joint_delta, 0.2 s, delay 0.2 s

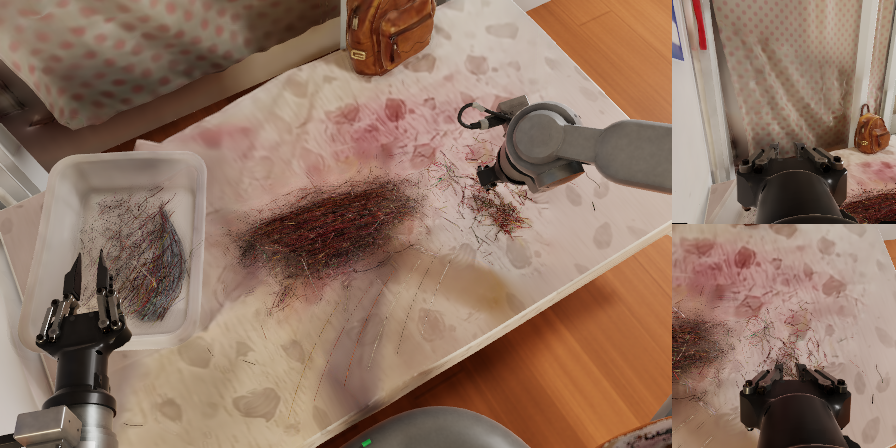R joints -135 -13 89 110 140 -34 62, 444 -430 71, 28 -21 -94, -23 -96 15, 19. L joints 38 -4 9 -137 -80 1 -32, 510 189 317, 93 -31 -18, -32 -95 0, 24. Camera 140 66 934, 38 -22 -90, -50 -87 0

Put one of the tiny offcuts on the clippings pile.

R548396466583588622548501 L500500500500500500500501
